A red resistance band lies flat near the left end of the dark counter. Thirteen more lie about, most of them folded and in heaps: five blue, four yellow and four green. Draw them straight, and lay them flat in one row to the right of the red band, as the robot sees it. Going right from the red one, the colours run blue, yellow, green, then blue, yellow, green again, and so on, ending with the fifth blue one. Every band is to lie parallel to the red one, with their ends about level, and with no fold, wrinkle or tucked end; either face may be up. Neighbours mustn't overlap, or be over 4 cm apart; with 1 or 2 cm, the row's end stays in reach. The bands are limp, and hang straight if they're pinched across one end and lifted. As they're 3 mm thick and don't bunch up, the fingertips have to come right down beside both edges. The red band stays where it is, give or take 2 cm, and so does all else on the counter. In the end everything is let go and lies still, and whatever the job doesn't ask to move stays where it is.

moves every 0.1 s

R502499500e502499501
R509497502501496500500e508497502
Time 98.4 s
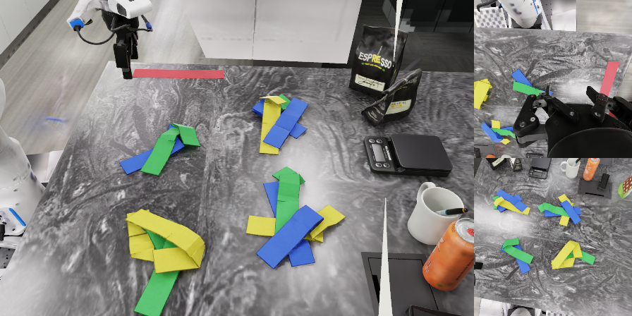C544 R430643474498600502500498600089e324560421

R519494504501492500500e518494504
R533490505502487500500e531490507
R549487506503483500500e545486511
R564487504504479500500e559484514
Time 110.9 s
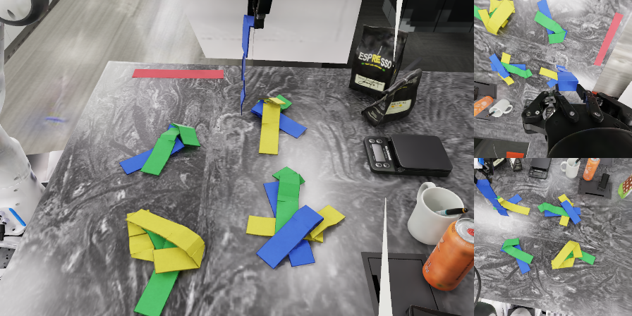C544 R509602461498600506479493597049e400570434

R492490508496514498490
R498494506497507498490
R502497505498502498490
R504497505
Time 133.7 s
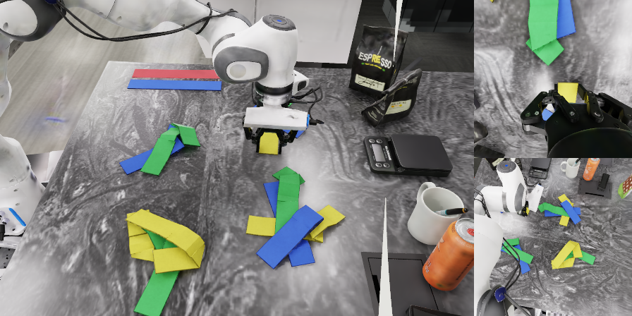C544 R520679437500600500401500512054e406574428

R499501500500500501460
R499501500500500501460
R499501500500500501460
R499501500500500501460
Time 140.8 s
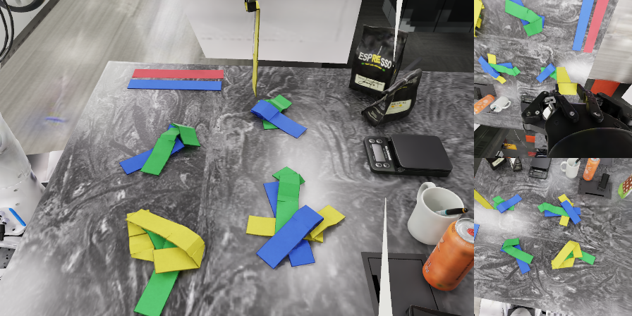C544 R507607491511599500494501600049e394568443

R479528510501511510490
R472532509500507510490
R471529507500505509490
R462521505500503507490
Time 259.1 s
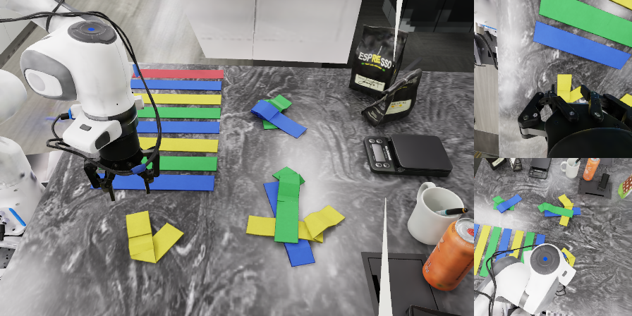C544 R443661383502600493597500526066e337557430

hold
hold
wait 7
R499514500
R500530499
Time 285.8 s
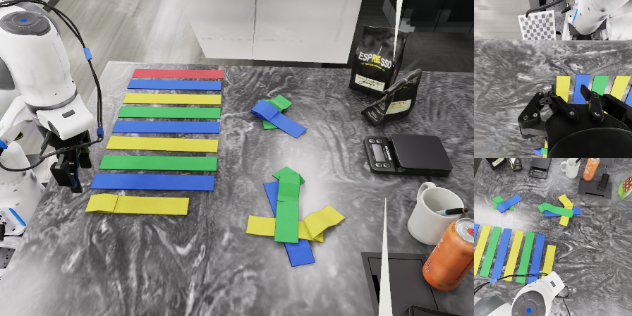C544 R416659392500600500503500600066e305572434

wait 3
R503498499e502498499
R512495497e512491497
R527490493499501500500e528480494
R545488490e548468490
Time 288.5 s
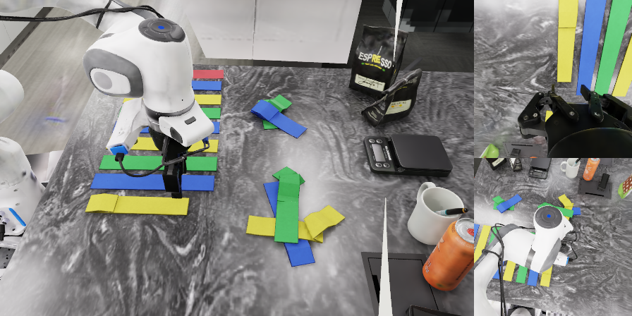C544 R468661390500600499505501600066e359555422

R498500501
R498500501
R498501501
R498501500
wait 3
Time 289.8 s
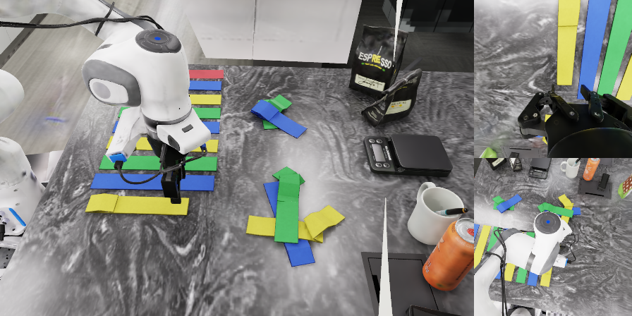C544 R467667390500600500505500600066e360555422

R503539498
R504535498
R504530499
R504521499
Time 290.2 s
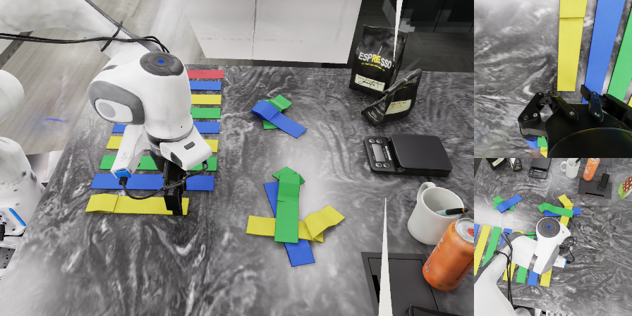C544 R467675390500600500504500600066e364555420

R504514499
R503509499
R503507499
R503506499
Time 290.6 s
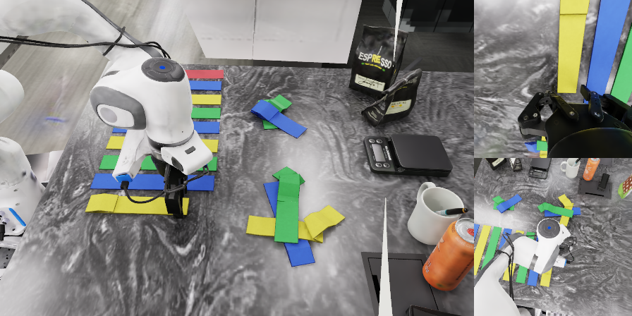C544 R467678390500600500504500600066e366555420

R503505499
R503505499
R503505499
R503505499
R503503499
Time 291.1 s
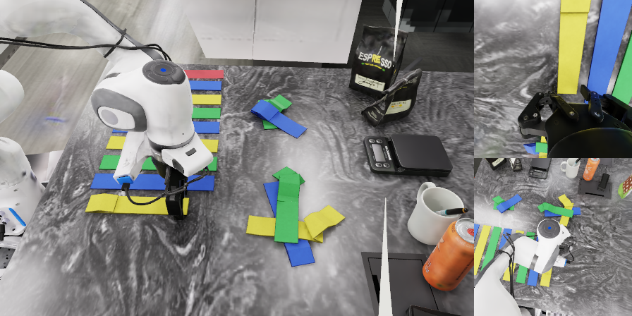C544 R467679390500600500504500600066e366556420

R503501499
R503499499
R502499499500500500460
R501499499500500500460
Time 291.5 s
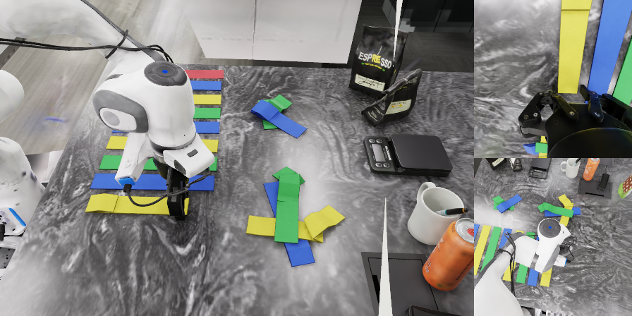C544 R468679390500600500503500600059e367556419

R500499499500500500460
R498501500500500501460
R497501500500500501460
R497501500500500501460
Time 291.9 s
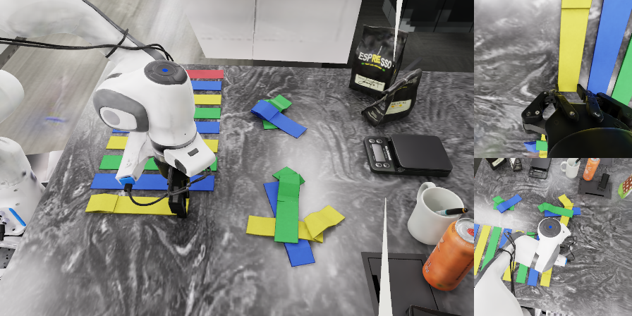C544 R468679390501600500503500600049e367556419

R497496500500500501460
R497492500
R497482500
R497471501
R490456501
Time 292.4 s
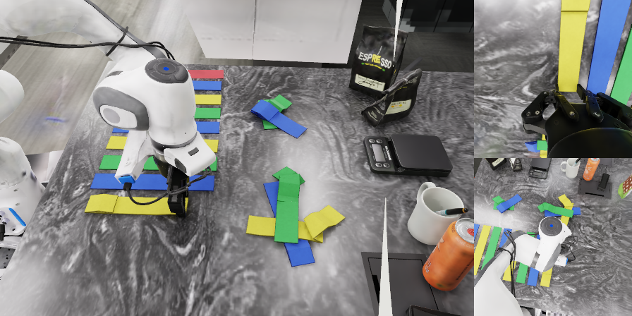C544 R468677389499600501504499600049e366556420

R482443502
R473434502
R466429503
R461427503
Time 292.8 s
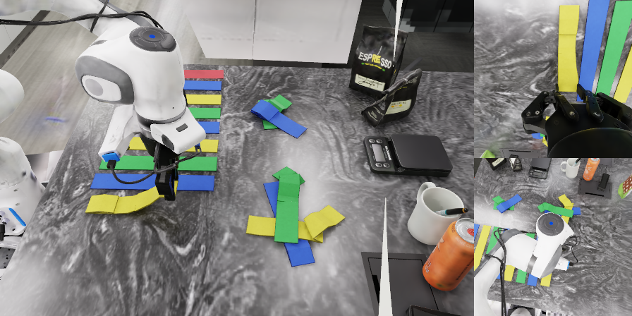C544 R462661390498600501504499600049e355555423

R458427502499499498490
R456428502
R455429501
R455430500
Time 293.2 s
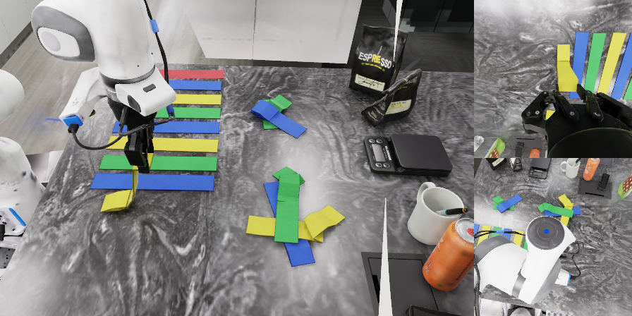C544 R451641391499600502503498600049e339556427

R456431499
R456433498497499499490
R456435497497499500490
R454439497497499500490
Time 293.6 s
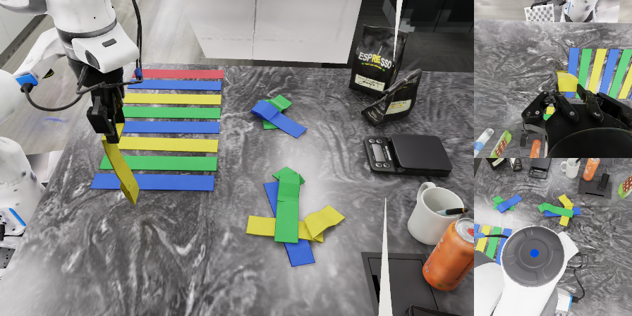C544 R439623392500600503502497600049e327560430

R453442497497500500490
R452447497497500500490
R452452497497500500490
R455459497496500500490
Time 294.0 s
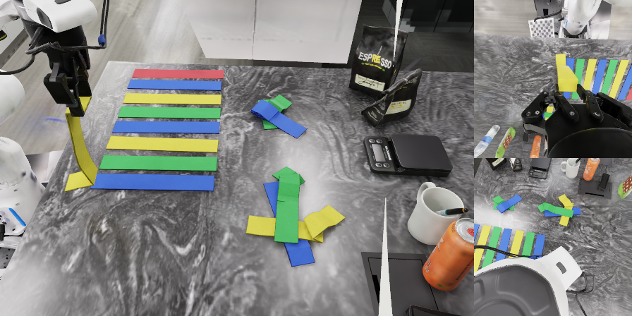C544 R427608392500600503501497600049e318563433

R459465497496501500490
R467473497497501500490
R474479497497501500490
R482486496497501501490
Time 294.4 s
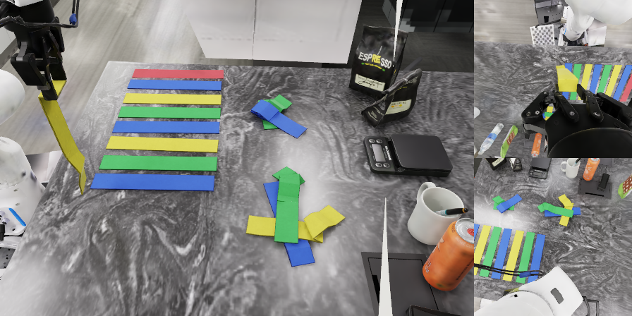C544 R419601393501600503501497600049e313566435

R488491495497501501490
R492494495497501501490
R493495495497501501490
R493495495497501501490
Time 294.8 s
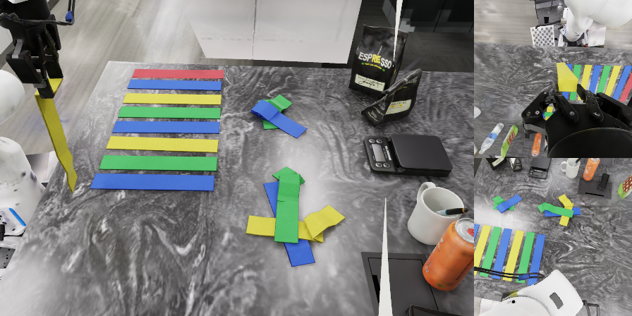C544 R418600393501600503500497600049e313567435

R493495495497501501490
R494495496497501501490
R496496498
R498497500
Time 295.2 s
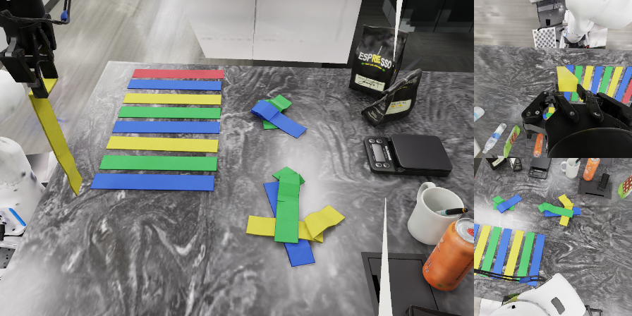C544 R416599391500600501501499600049e312567435

hold
hold
hold
hold
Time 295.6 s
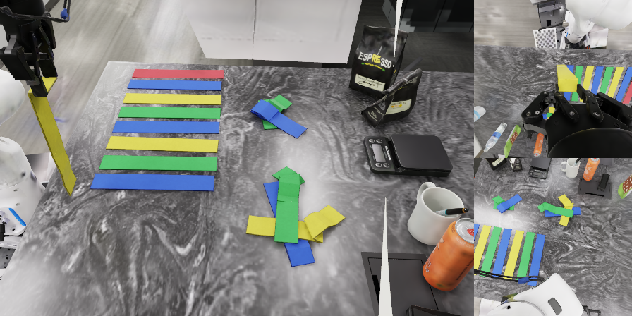C544 R416599392500600500501500600049e312567436

hold
hold
hold
hold
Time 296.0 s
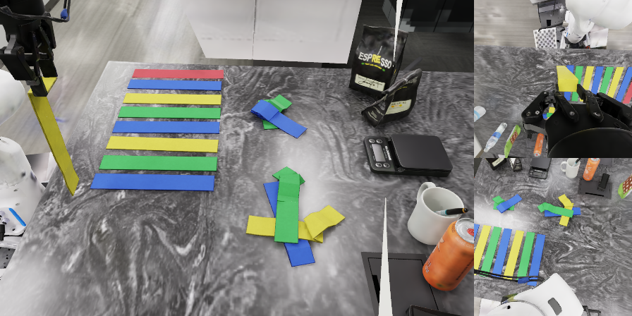C544 R416599392500600500501500600049e312567436

hold
hold
hold
hold
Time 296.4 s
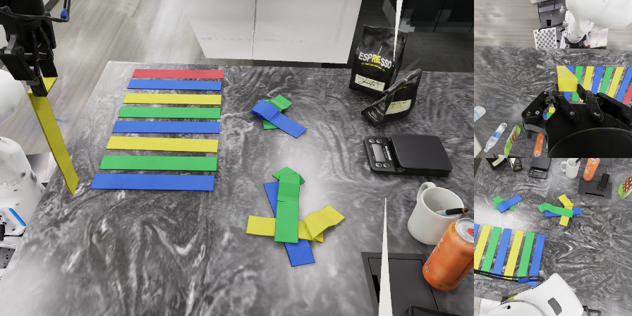C544 R416599392500600500501500600049e312567436

hold
hold
hold
hold
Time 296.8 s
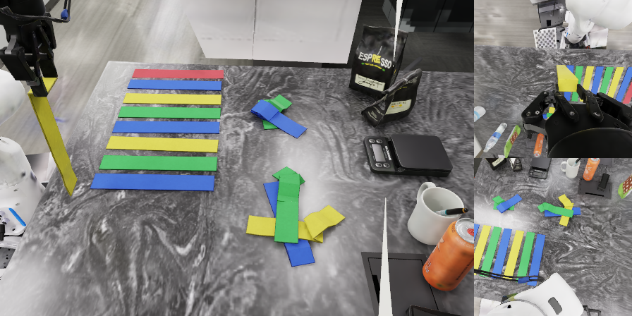C544 R416599392500600500501500600049e313567436

hold
hold
hold
hold
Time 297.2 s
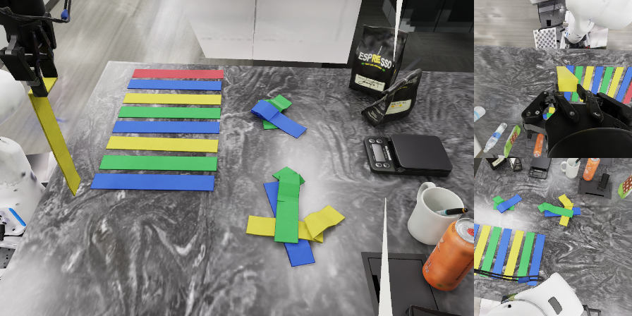C544 R416599392500600500501500600049e313567436

hold
hold
hold
hold
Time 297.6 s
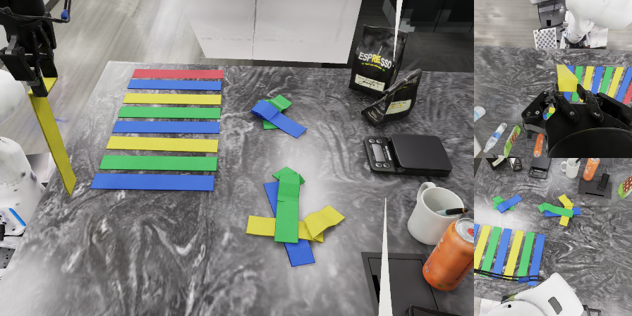C544 R416599392500600500501500600049e313567436

hold
hold
hold
hold
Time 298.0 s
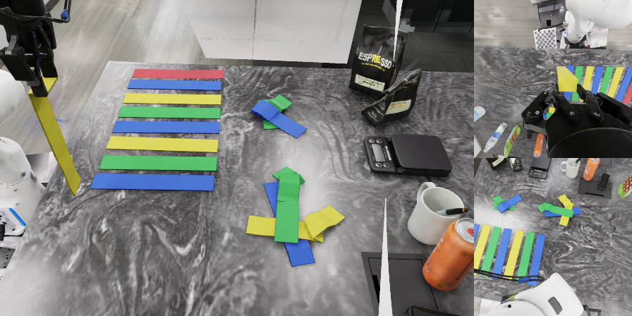C544 R416599392500600500501500600049e313567436

hold
hold
hold
hold
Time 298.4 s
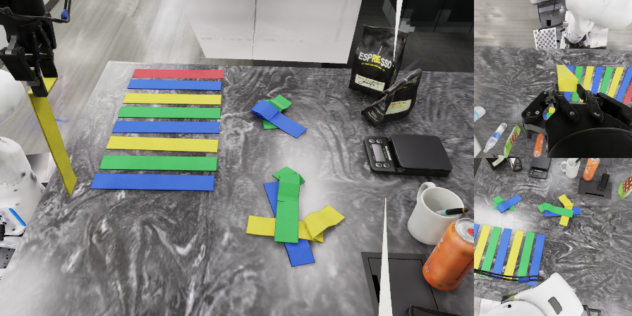C544 R416599392500600500501500600049e313567436

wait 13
R494502500500500503490
R487503501500500506490
R474510501500500510490
R465516501500501514490
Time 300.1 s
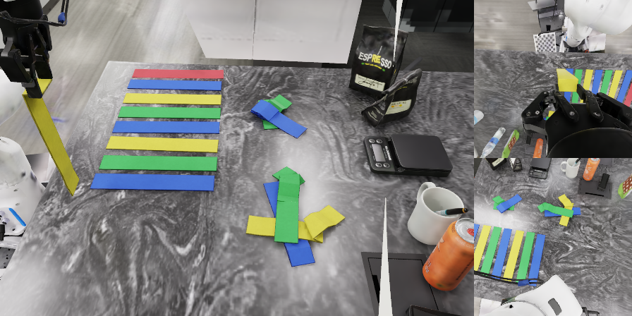C544 R412600392494600500502500600049e313567436

R461525501500501515490
R460532501499500515490
R470526501499500511490
R482531502499500507490
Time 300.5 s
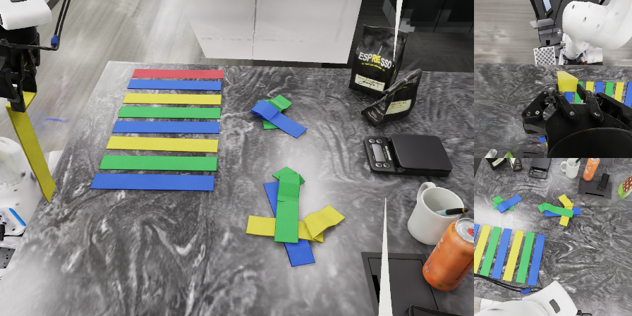C544 R403608392481598501503499600049e312568436

R492537502499500504490
R510535502499500498490
R528531500498500492490
R527521501498500491490
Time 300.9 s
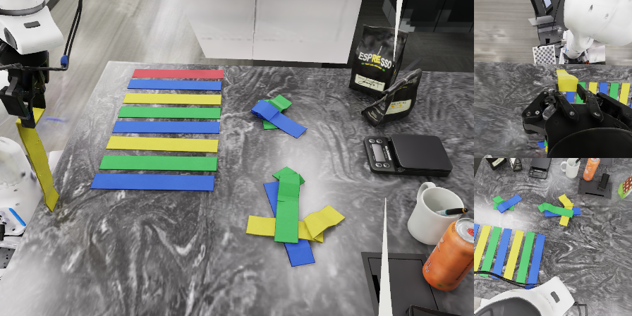C544 R406617392482598501503500600049e311568437

R534511503499500489490
R541505505500500488490
R543502506500500487490
R547504506500500490490
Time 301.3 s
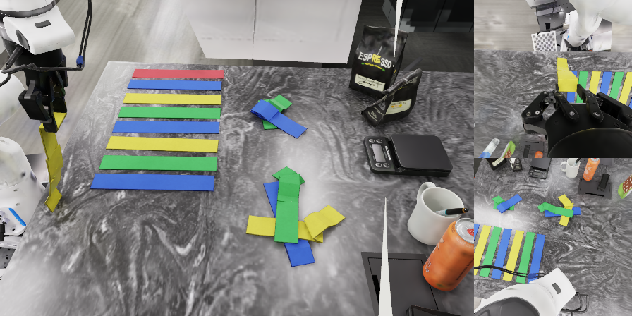C544 R416618391494600500503501600049e312567436

R549508506500500492490
R547510506501500495490
R546518506
R545524505
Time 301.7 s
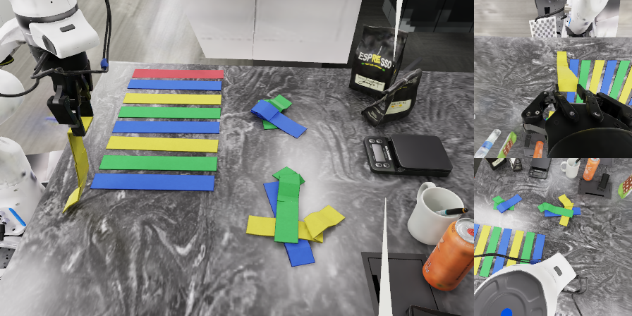C544 R428621391500600499503501600049e317564434

R545529505
R544533506
R542536506
R540538506
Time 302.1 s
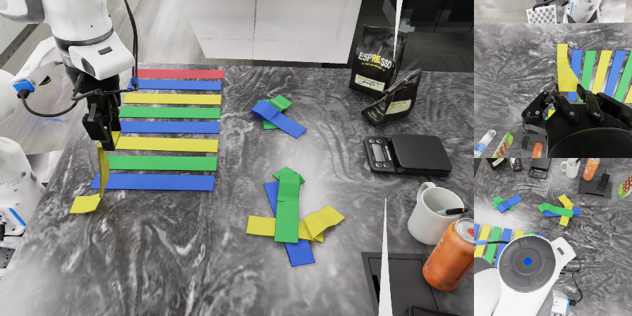C544 R440630391500600499503501600049e326560431

R530529506
R530529506
R531530506
R535534507
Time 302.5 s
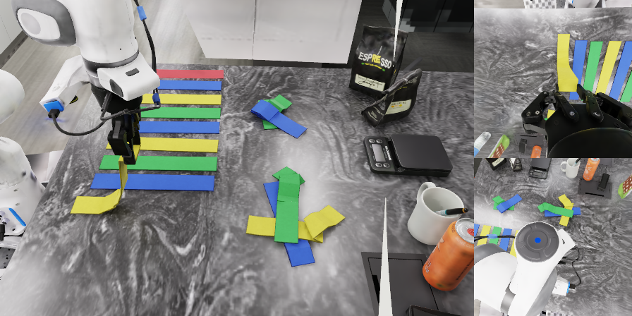C544 R448639390499600499503501600049e335557428

R528528507
R529530507
R531532507
R535534507
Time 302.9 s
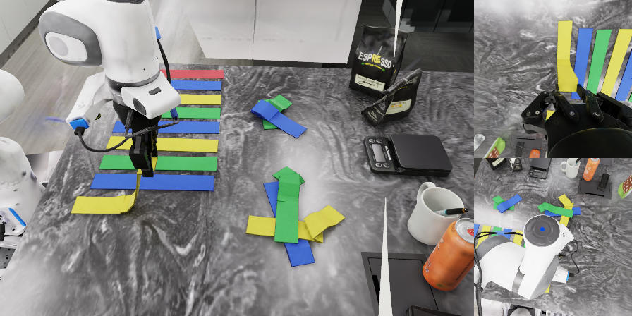C544 R454646390499600499503501600049e342555426

R529527507
R531529506
R534529506
R538533506
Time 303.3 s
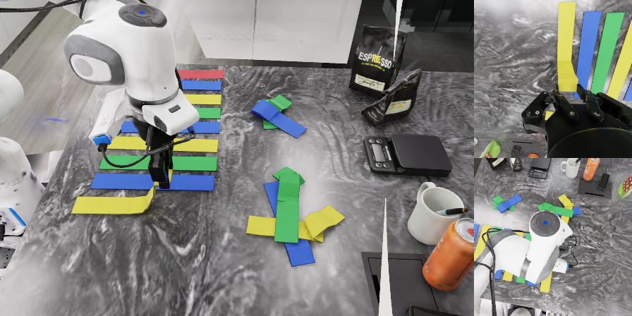C544 R462656390500600499503501600049e352555424

R532526506
R533529506
R534531506
R538535506
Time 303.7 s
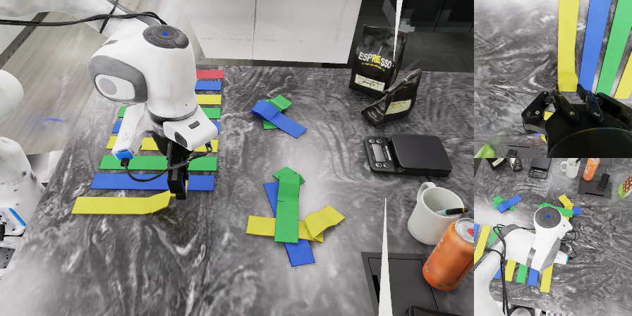C544 R470665390500600499502501600049e362555421

R530527507
R531529507
R533531506
R528525506
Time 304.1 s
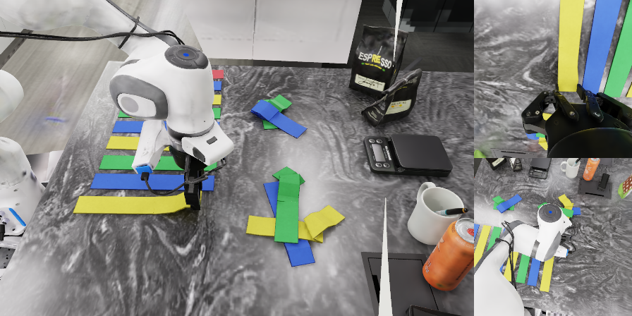C544 R477674390499600499502501600049e372557419

R526519506
R524513506
R519506506
R515503506
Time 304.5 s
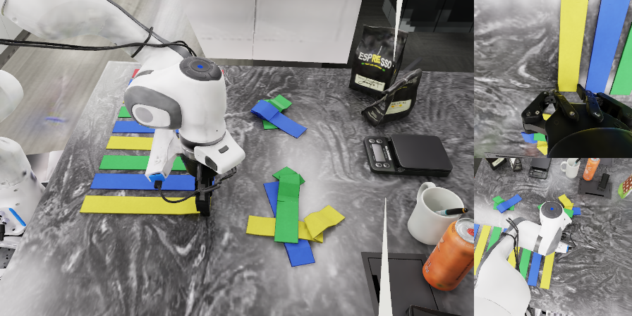C544 R481678390499600499502501600049e378558417

R511501507
R508501507
R507501507
R506501507
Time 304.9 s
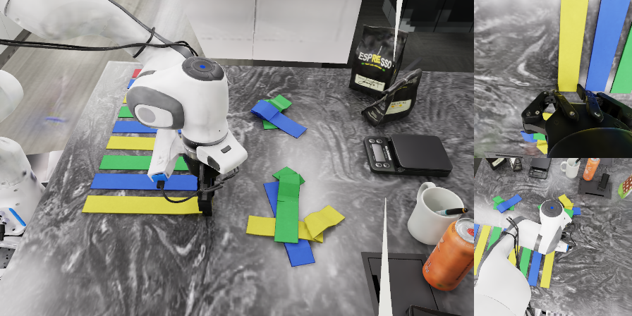C544 R482678390499600499502501600049e379559417

R506501506501500499518
R504501504500500499518
R502500502500500499518
R500500500500500500512
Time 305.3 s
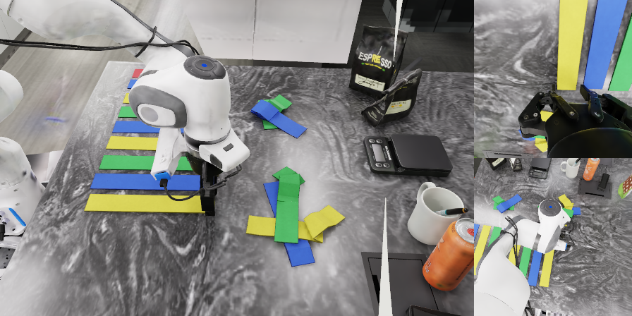C544 R484678392500600500503500600066e379559417

R499498499
R499497499
R499485499
R498473499
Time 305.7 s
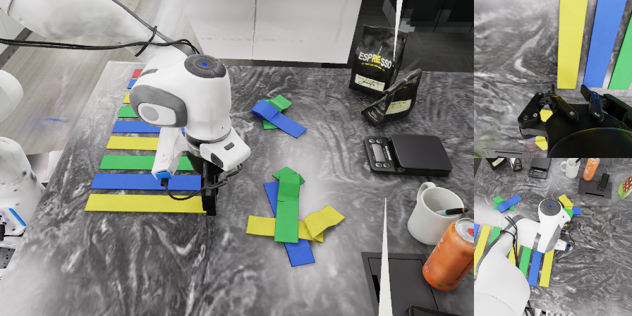C544 R485677392501600500503500600067e379559417

R496451500
R493433500
R491443501
R490461501
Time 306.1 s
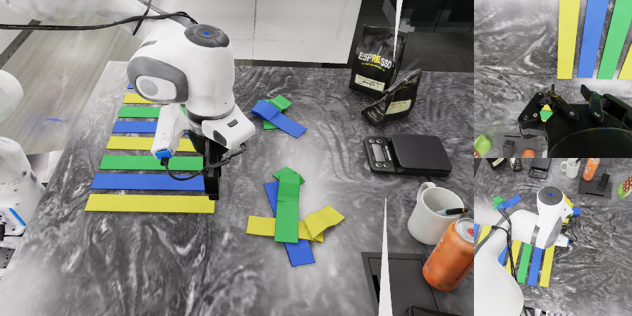C544 R486662391502600500503500600067e375557418

R489482501
R489496500
R490500500
R491500500
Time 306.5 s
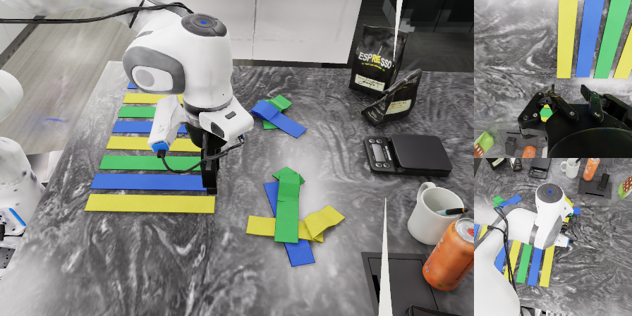C544 R486659392501600500503500600067e373557419

R492499500
R494499499
R496498499
R497498499
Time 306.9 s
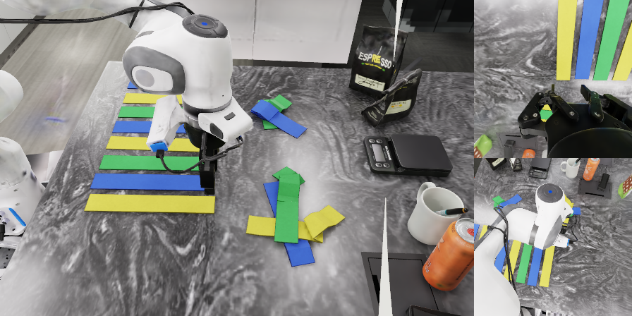C544 R484660392499600500503500600067e373557419

R498498499
R498498499
R498499499
R498500498
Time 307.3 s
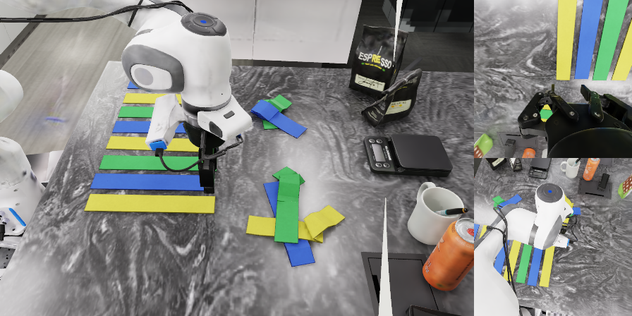C544 R484659392500600500503500600067e372557419

R498501499
hold
hold
hold
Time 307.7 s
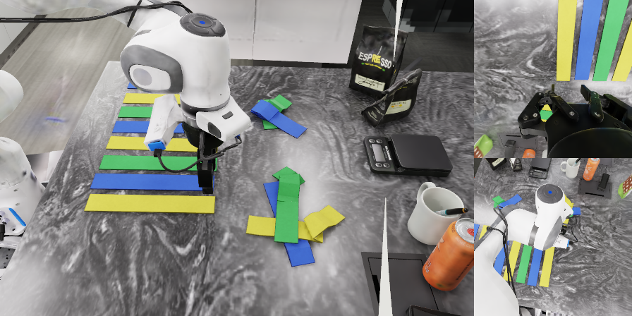C544 R483659392499600500503500600067e372557419

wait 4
R502500499e501500500
R505499497500497499500e503501499
R510498496500493499500e507502498
R515497493500488499500e512503497
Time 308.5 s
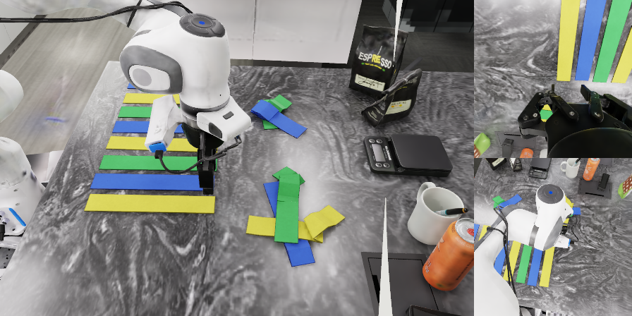C544 R483659391500600500498500600067e372557419

R522496491500484499500e517505495
R529497489500480499500e524507493
R535499486500477499500e531509491
R539500484499474500500e536512490
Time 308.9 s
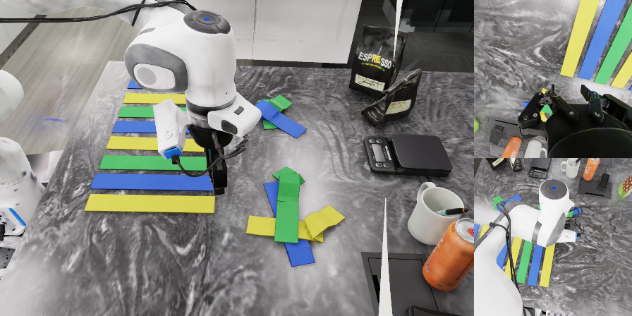C544 R488657389502600500478501597067e375558418

R542501483499471500500e540514489
R544502481499469501500e542516488
R545502480499467501500e543518487
R545503479499466501500e544520487
